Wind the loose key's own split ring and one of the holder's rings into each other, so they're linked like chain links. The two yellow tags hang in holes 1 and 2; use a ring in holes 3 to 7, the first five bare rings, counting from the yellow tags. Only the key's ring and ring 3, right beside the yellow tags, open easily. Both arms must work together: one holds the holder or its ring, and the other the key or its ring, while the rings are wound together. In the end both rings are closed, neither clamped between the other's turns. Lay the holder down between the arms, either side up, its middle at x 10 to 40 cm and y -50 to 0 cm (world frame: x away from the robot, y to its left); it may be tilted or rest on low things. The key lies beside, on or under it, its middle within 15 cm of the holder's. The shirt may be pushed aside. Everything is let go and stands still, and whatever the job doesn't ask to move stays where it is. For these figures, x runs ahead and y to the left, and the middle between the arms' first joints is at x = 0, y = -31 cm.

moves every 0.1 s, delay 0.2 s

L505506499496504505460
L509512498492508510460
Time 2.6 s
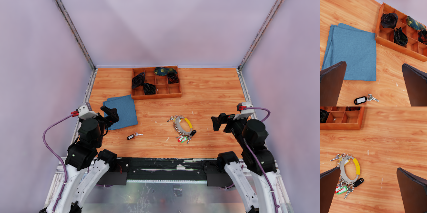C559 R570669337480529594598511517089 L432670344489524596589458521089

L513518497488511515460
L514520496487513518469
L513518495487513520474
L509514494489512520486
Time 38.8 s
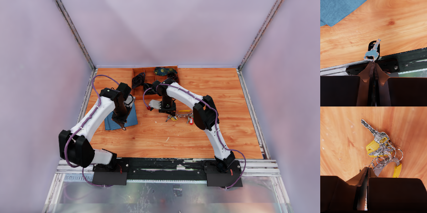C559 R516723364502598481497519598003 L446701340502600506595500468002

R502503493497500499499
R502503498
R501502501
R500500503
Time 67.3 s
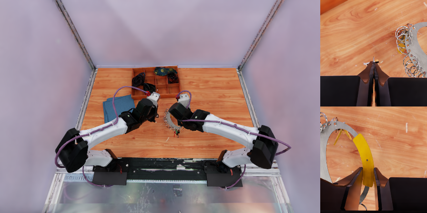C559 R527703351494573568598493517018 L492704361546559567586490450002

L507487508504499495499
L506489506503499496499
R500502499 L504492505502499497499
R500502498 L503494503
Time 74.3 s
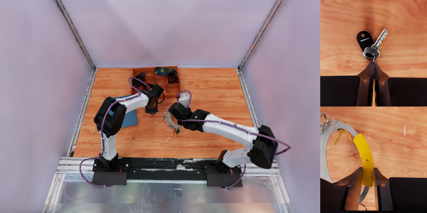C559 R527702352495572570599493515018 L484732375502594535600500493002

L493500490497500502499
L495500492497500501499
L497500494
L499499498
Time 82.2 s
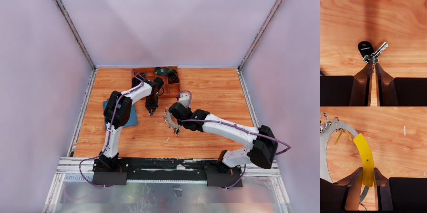C559 R527702352495572570599493515018 L483732377498600508600502495006

L498500491492503499500
L498499490494503499500
L499499492495502499500
L500500494496502499500
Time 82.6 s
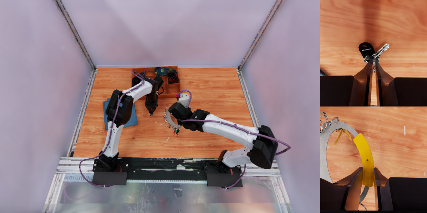C559 R527702352495572570599493515018 L483732377497600502600503495006

L500500496497502499500
L500501498
hold
hold
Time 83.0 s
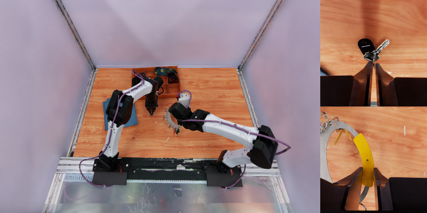C559 R527702352495572570599493515018 L483732375498600499600502493006

hold
hold
L500500500501499500493
L500500500501499500493
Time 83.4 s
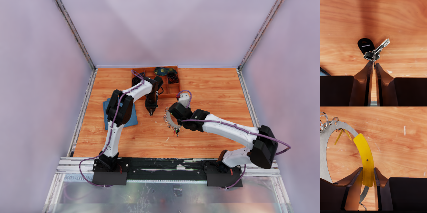C559 R527702352495572570599493515018 L482732375498600498600501492006

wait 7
L500495500
L500491502
L500486503
L500482506
L501483507
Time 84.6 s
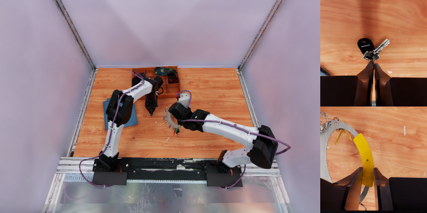C559 R527702352495572570599493515018 L482732375498600498600502493003

L501486507
L501491504
L501492503
L501492504
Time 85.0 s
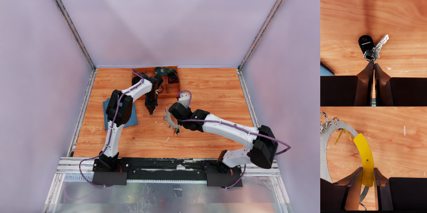C559 R527702352495572570599493515018 L482729376498600498600501493003

L502493505
L502493505
L501496503
hold
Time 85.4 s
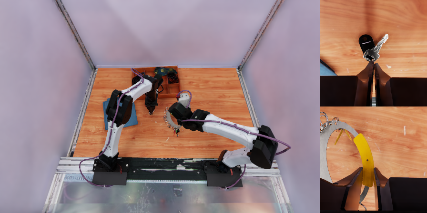C559 R527702352495572570599493515018 L483728376499600498600501493003

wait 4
L500492503505503498497
L500484506510505496497
L500476508515507494497
L501467511520508492497
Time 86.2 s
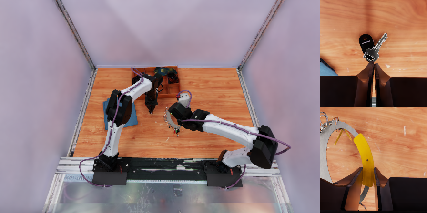C559 R527702352495572570599493515018 L483727377499600499600501493003

L503463516524509490497
L504464519525510491497
L507471512526510491497
L511477505527511491497
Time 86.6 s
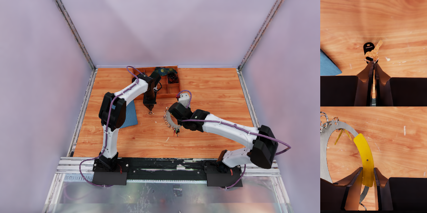C559 R527702352495572570599493515018 L482719377506599512599495488003

L514480497528511491497
L519477497530512490497
L523474499531512489497
L523473501532511488498
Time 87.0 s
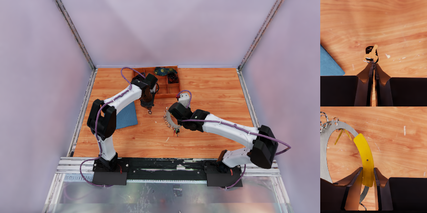C559 R527702352495572570599493515018 L482714373515595528598491480003

L522473502532510488497
L522472501532509488497
L523471501532509488498
L523469500532509488498
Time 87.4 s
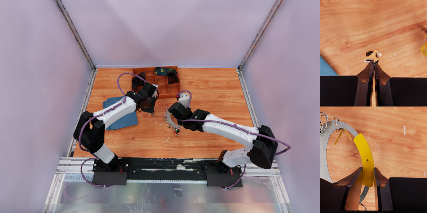C559 R527702352495572570599493515018 L486710368527585546594488468003

L524473503526507491498
L525478505519504493498
L525482507514502495498
L521488506510500497498
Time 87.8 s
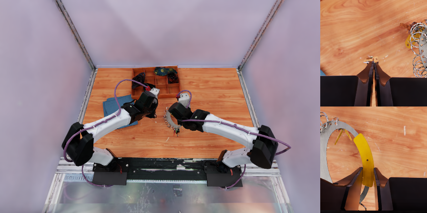C559 R527702352495572570599493515018 L490705364538571559590488457003

L519490505508499497498
L515492507507499497498
L515492507506498496498
L516491508506498496498
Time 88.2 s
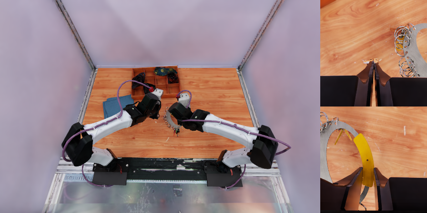C559 R527702352495572570599493515018 L494703362539568562589490455003

L519491506506499496498
L520490505506499496498
L518488507506499495498
L515486510506498495498
